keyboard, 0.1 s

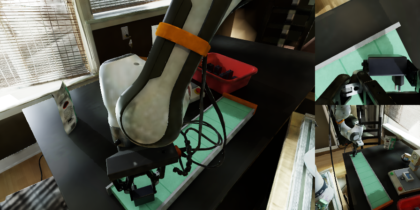R -58 461 248, 7 97 -25, -96 -1 -29, 55. Camera 535, -3 59 81, 100 4 0

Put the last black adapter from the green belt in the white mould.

> d16 r4 w22 q5 x40
